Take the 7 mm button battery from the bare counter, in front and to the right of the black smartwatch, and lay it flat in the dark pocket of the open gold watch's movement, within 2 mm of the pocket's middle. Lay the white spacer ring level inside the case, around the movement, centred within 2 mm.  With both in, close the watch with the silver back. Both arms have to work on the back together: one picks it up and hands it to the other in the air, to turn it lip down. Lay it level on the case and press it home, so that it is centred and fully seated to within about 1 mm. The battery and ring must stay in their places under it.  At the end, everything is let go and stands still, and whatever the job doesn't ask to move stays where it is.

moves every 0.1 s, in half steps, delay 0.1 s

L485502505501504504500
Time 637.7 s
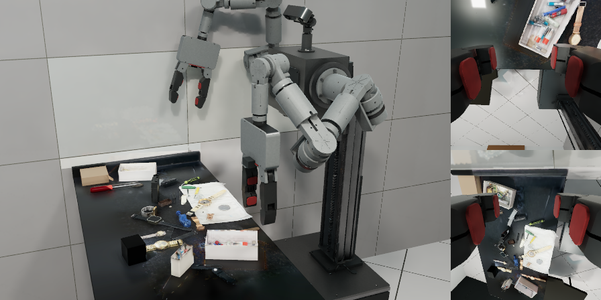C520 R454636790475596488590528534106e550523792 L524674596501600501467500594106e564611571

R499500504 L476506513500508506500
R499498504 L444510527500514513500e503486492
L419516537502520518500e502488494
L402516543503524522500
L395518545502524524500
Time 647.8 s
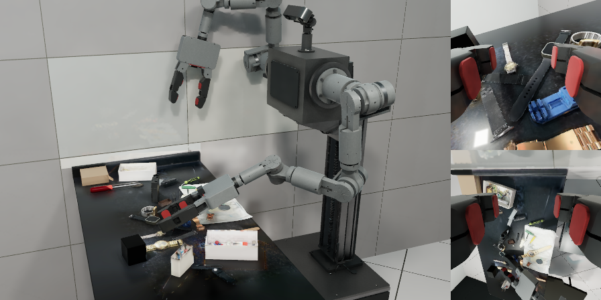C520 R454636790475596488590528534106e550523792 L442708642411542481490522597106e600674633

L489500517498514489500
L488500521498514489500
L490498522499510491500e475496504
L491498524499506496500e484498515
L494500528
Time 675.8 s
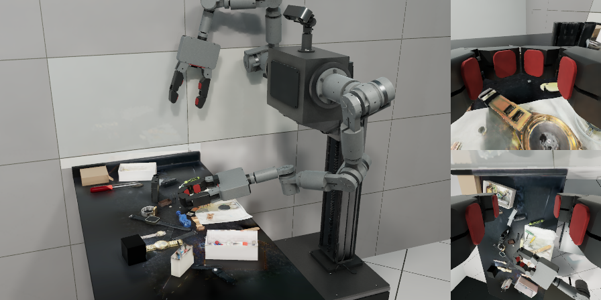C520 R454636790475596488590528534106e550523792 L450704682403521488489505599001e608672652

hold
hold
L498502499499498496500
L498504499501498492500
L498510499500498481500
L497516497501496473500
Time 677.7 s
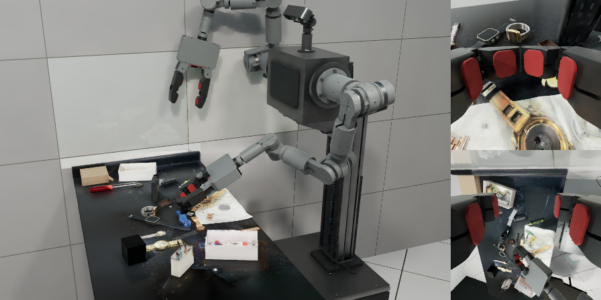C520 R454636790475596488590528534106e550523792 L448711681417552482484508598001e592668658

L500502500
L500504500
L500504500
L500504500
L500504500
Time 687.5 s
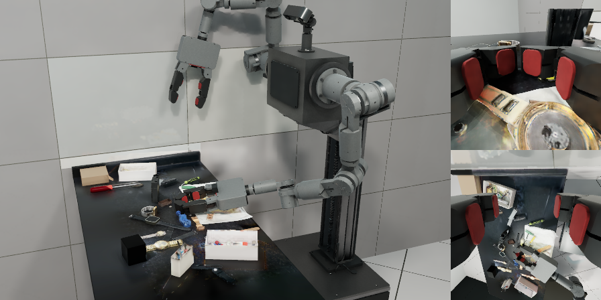C520 R454636790475596488590528534106e550523792 L448712685402517495496505600002e604673645

L500472500
L500472500
L500474500
L500484500
hold
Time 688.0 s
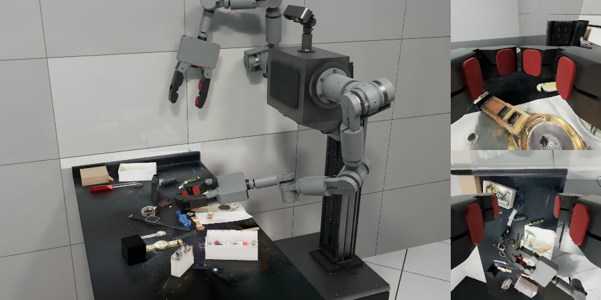C520 R454636790475596488590528534106e550523792 L448706684402518495495505600002e607673646

hold
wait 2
L508498503
L515496505
L532492511500506500499
L547490517500512500499
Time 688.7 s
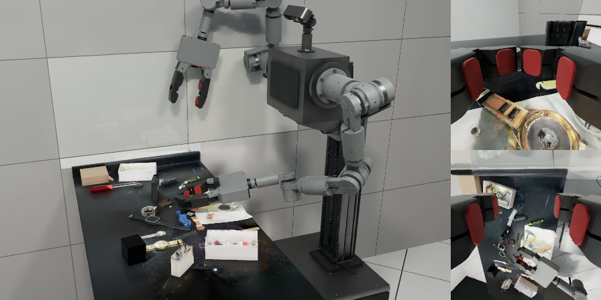C520 R454636790475596488590528534106e550523792 L451706685402518495496505600002e610673644

L559498519500522500499
L562502522499530502499
L564504523499534502499
L562502522499534502499e536484394
L551504518499528502499e525482420
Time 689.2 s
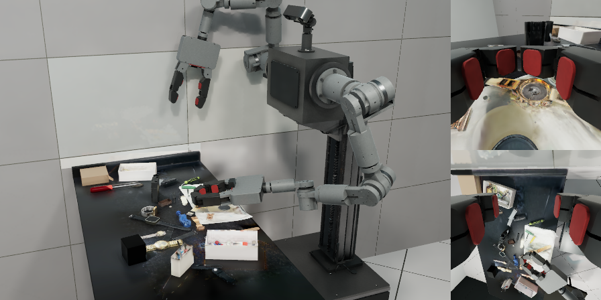C520 R454636790475596488590528534106e550523792 L466705690403517519520505598002e621673624

L543506515499522502499
L526508509499514502499
L508510501
Le511500510
Le514502514
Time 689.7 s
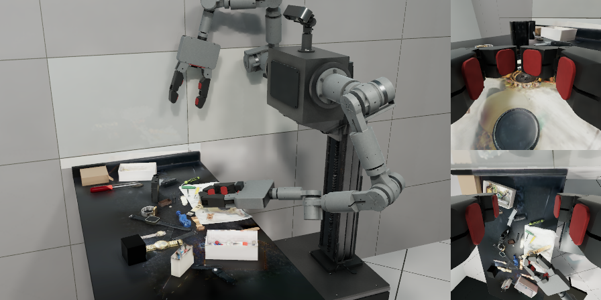C520 R454636790475596488590528534106e550523792 L473706693407515532533505594002e622670610

hold
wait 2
L501500503
L501500504
L499502504
L501502504e511502517
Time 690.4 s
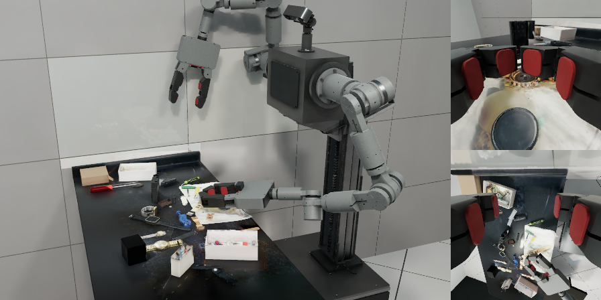C520 R454636790475596488590528534106e550523792 L473706693407515532533505594002e624670612

L501502503e515502518
hold
hold
hold
hold
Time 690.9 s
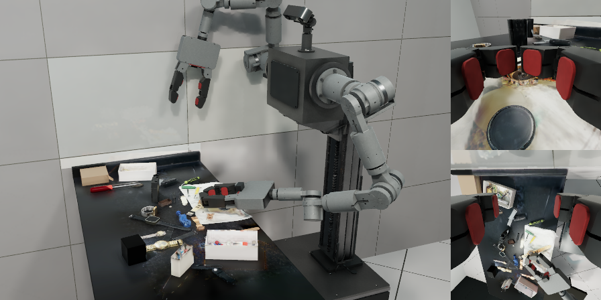C520 R454636790475596488590528534106e550523792 L474707694407516532534506594002e626670614

hold
L500504500
L498504499
hold
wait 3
L500500500500500500540
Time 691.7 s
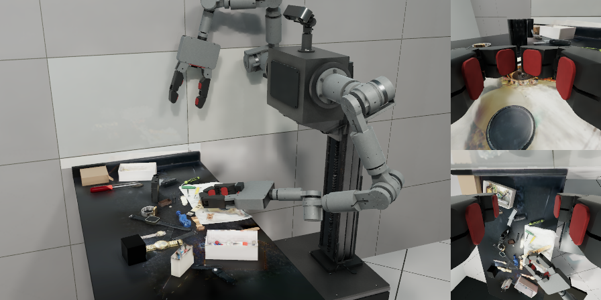C520 R454636790475596488590528534106e550523792 L474707694407516532534505594002e625670614

L500498500500500500540
L500492500500500500540
L500486500500500500540
L502482501500500500540
L500478500500500500529
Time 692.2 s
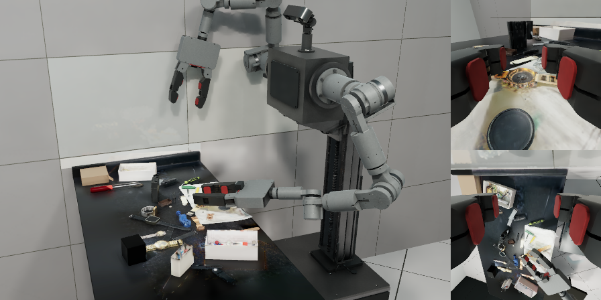C520 R454636790475596488590528534106e550523792 L474705694407515533534506594085e627670614

L500476500500500500522e524498521
L502474501500500500505e527498525
L502486501
hold
hold
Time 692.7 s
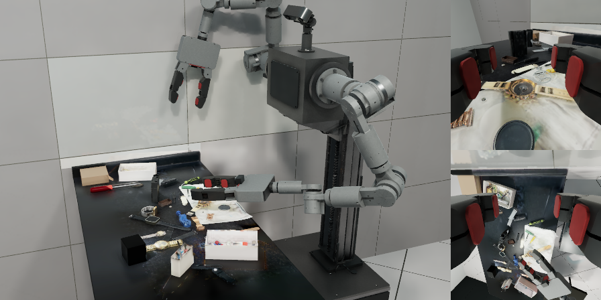C520 R454636790475596488590528534106e550523792 L474699694407515533534507594106e632670619

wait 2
L496500501497502497500
L492500497494504494500
L487502495486510486500
L479502493478514479500
L483512488472518471500e450466735
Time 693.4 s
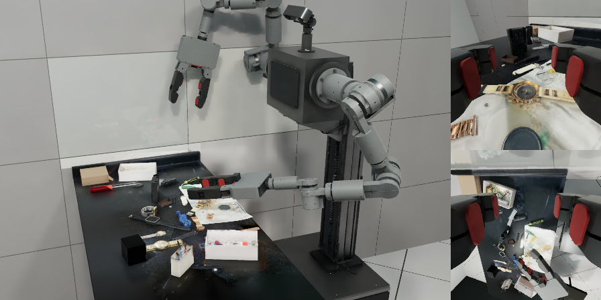C520 R454636790475596488590528534106e550523792 L470698695409521536538510592106e635669636

L486538480465520462500e393490634
L485550476470514466500e393504555
L480530478481508482500
L486516491492504493500
L492512497
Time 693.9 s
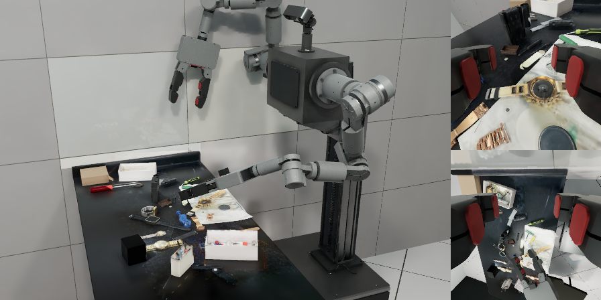C520 R454636790475596488590528534106e550523792 L465702691420546540552519583106e619668663

L496506499
hold
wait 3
L498500499
L497502501
L497502503e500508481
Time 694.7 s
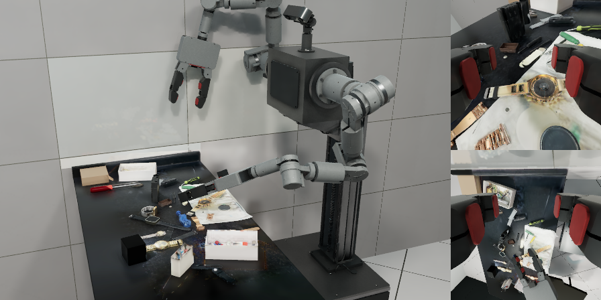C520 R454636790475596488590528534106e550523792 L465704691421547540553519583106e617668662

L497504503e501508479
L496502501e499508478
L498504499e501510473
Le503512467
L499504502e505514462
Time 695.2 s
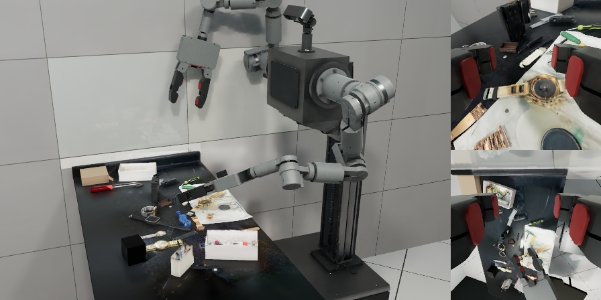C520 R454636790475596488590528534106e550523792 L464705691421547540553519583106e617668662

Le505514462
L500502500e504514459
L500502500e504516453
L500506500e505516451
Le503514456
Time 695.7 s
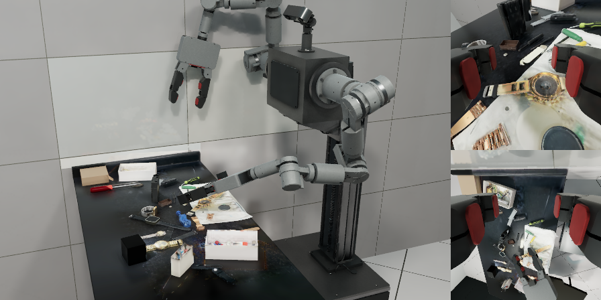C520 R454636790475596488590528534106e550523792 L464706691421547539552519583106e618669660

Le503514456
L500504500e504514455
L500506500e503514450
L500500500
L500500500
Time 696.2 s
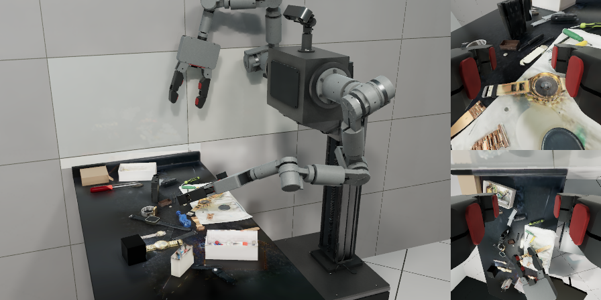C520 R454636790475596488590528534106e550523792 L464706691421547539552519583106e618669658

hold
hold
hold
Le504510472
Le504510472
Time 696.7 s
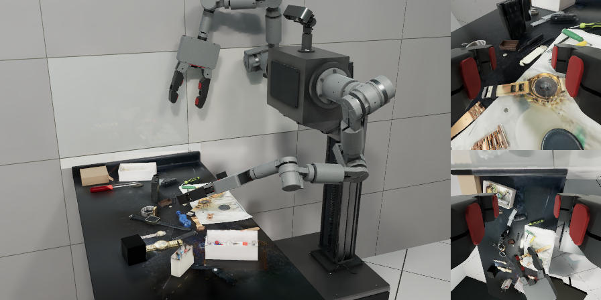C520 R454636790475596488590528534106e550523792 L464706691421547539552519583106e618669660

L502500501
L506500502
L512502502501502503500e522514451
L518504504e530518434
L519504507501500503500
L519502511
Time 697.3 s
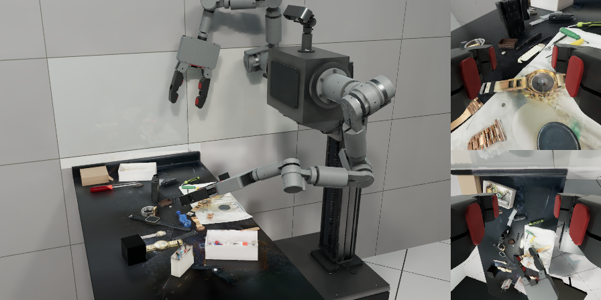C520 R454636790475596488590528534106e550523792 L466707691420546539552519583106e621670654

L515502512501502503500e522502480
L510502512e516504474
L508502507
L505500504
L503500503
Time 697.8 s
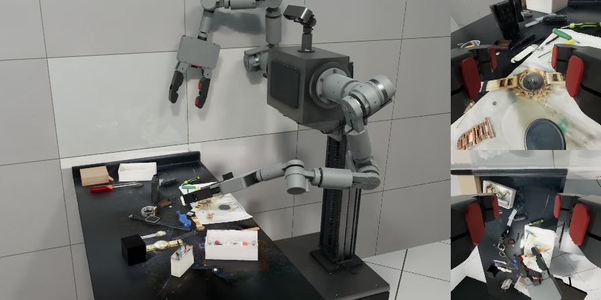C520 R454636790475596488590528534106e550523792 L469707694420544541552519583106e625670651

hold
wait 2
L502500505501500503500
L504500508
L507500515
L512502526501502503500
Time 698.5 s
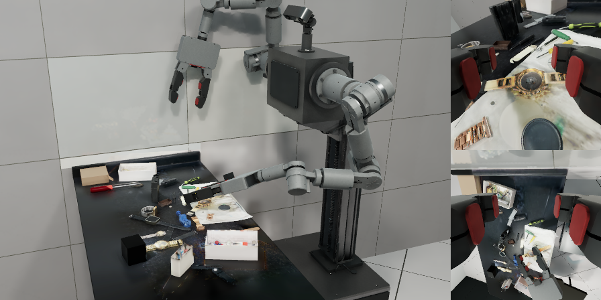C520 R454636790475596488590528534106e550523792 L470707695419543540552520583106e627670651

L515502531502502505500
L515502531502502505500
L511500534
L509500535501502503500e513492522
L507502534502502505500
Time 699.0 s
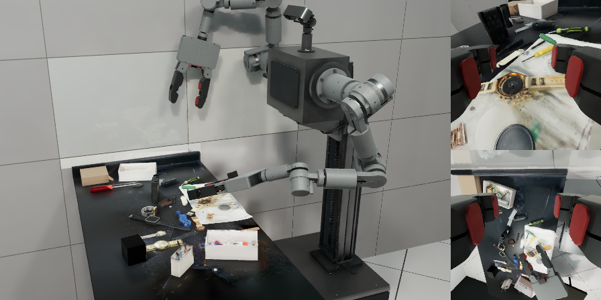C520 R454636790475596488590528534106e550523792 L473707704419539543553520582106e631669652

L507500534502502505500
L505500534502502505500e509494516
L502500535e506492519
L504498531503500503500
L505500523
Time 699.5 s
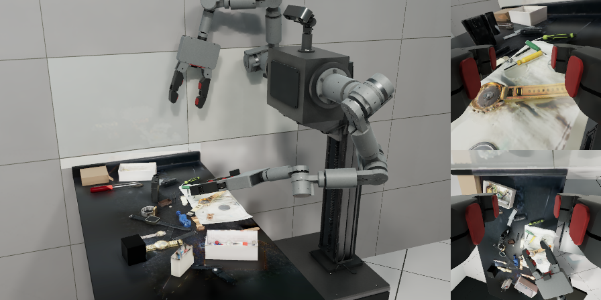C520 R454636790475596488590528534106e550523792 L474707714418535545554521582106e633668655

L503500516e502496513
L500500511502502501500
L501500504
Le502496511
Le503494516
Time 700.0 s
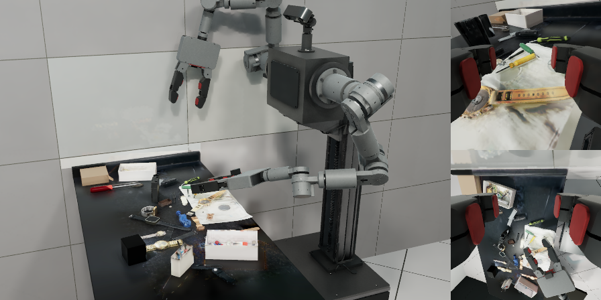C520 R454636790475596488590528534106e550523792 L475707716418534546554521581106e634668655

hold
hold
hold
hold
hold
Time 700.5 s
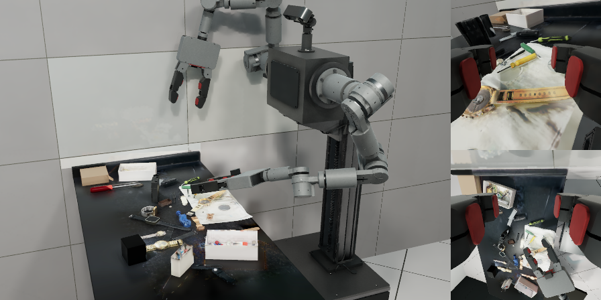C520 R454636790475596488590528534106e550523792 L475707716418534546554520582106e634667656

hold
L500492500
L500484500
L509484516506498502500
L516486531512496502500
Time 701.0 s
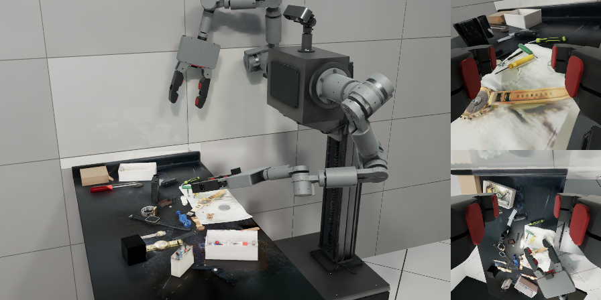C520 R454636790475596488590528534106e550523792 L475706717418533546554520582106e634667656

L525494543520494503500
L534502555524494504500
L529510542520496503500
L520510533516496504500
L511512517509498503500
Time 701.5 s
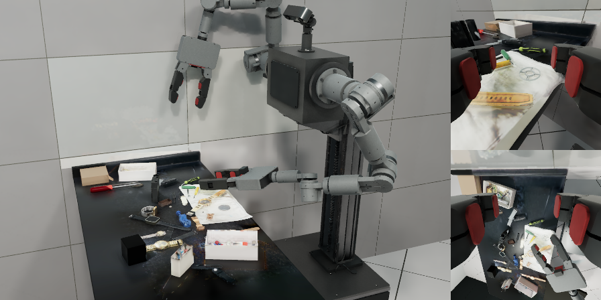C520 R454636790475596488590528534106e550523792 L483706730415523548551508586106e635670643

L501512503e475508468
L500506500
hold
hold
hold
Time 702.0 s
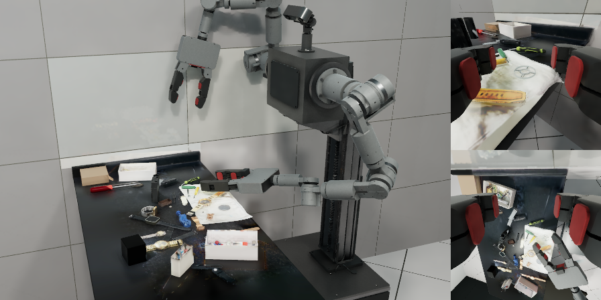C520 R454636790475596488590528534106e550523792 L483707731415520548550505586106e630672635

L500502500
L500504500
L502506501
L502504501
L502504501
L501504498
L501502498
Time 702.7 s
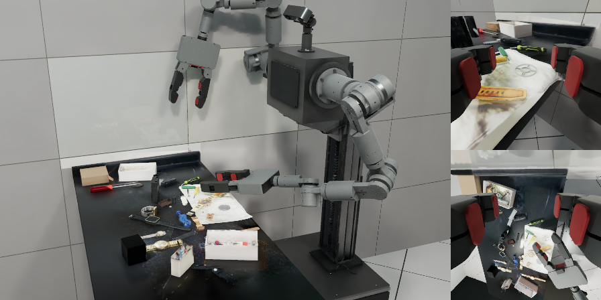C520 R454636790475596488590528534106e550523792 L484708731414520548550505587106e630672635

L502504501e504498506
L502506501
L502504501
L502504501
L502504501
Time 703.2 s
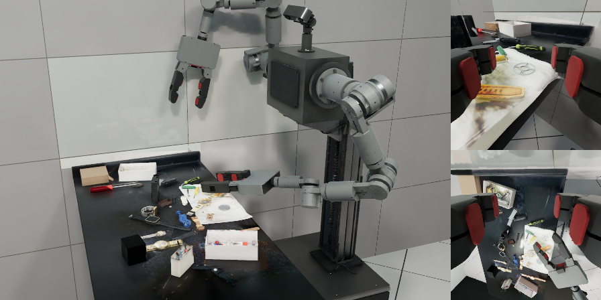C520 R454636790475596488590528534106e550523792 L484709731415520548550505587106e630672635

L501504498
L501504498
L500504500
L500504500
L500504500
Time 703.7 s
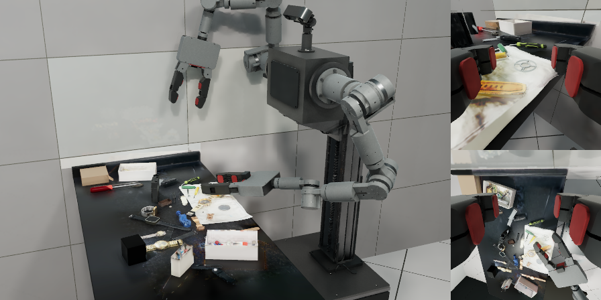C520 R454636790475596488590528534106e550523792 L484710730414520548550505587106e630672634

L500504500
L500506500
L500506500
L500500500
L500500500
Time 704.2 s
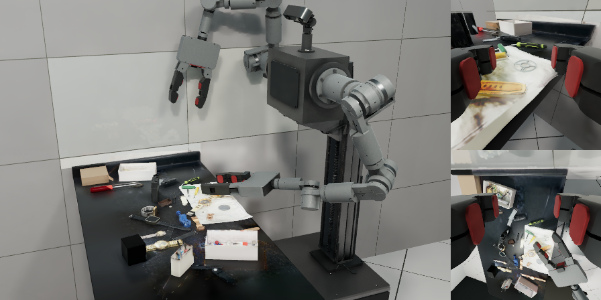C520 R454636790475596488590528534106e550523792 L484710731414519548549505587106e629672633

hold
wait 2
L500502500500500500460
L500502500500500500460
L500502500500500500460
L500502500500500500460
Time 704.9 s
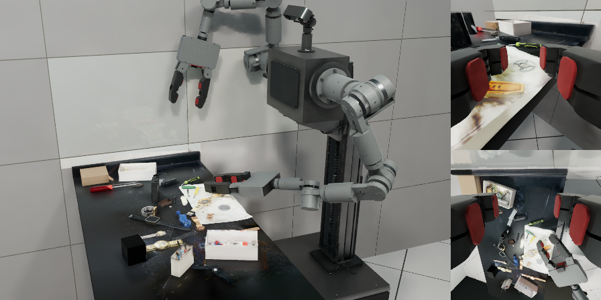C520 R454636790475596488590528534106e550523792 L484711731414519548550505587054e628672633

L500502500500500500472
L500502500
hold
hold
L500498500
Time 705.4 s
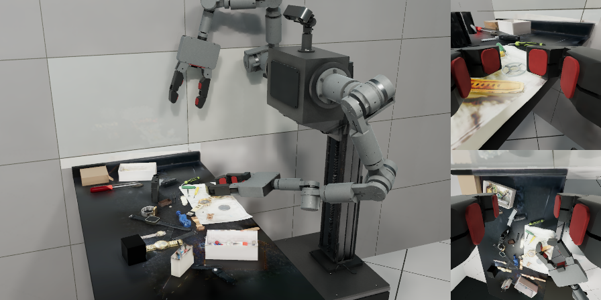C520 R454636790475596488590528534106e550523792 L484711731415520548550506586009e629672633

L500496500
L500488500
L500480500
L500478500
L500474500
L500476500
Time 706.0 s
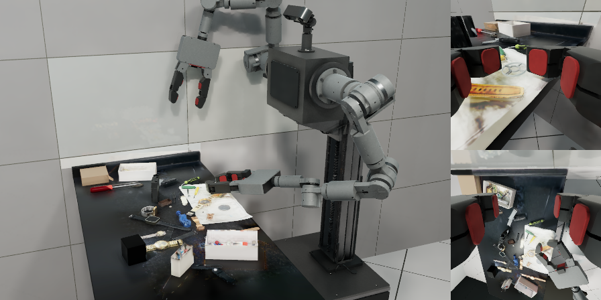C520 R454636790475596488590528534106e550523792 L485708731415520548550506586009e631672635

L502480501
L502490501
hold
hold
hold
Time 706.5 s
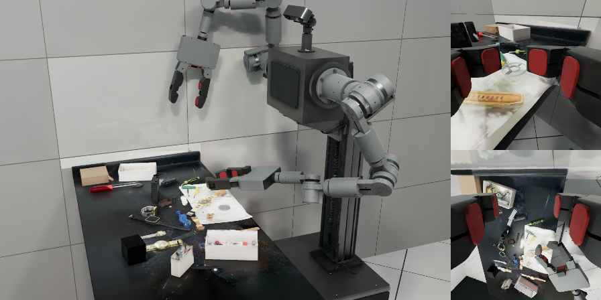C520 R454636790475596488590528534106e550523792 L485704731415520548550506586009e635670638

L498498489
L497500480499498497497
L495500462498498495497
L492500444498498495497e525490507
L490500433498496495497
L490498428498496493497
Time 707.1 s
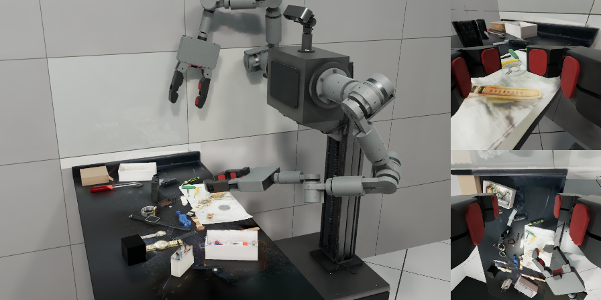C520 R454636790475596488590528534106e550523792 L483704721415524546549506587009e639669640

L493502430496496492497
L491500429496496492497
L491504429496498494497
L491508431498498495497
L492510440e494504468
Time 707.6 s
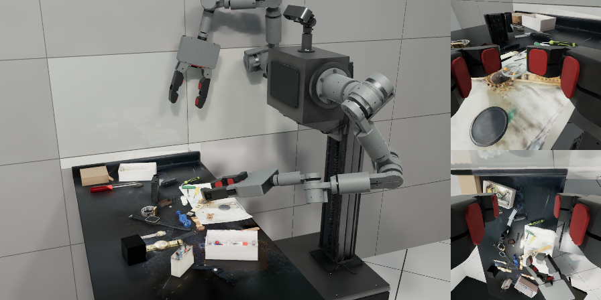C520 R454636790475596488590528534106e550523792 L481705702415530542546505589009e643666644

L494512451
L495508466
L497504480
L499502491
hold
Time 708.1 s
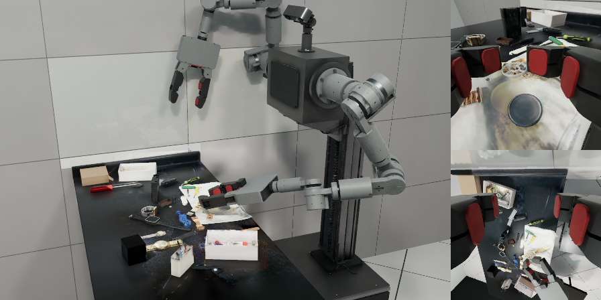C520 R454636790475596488590528534106e550523792 L479707691415531542545505589009e642668635

hold
hold
L497500503
L494498504
L497498503
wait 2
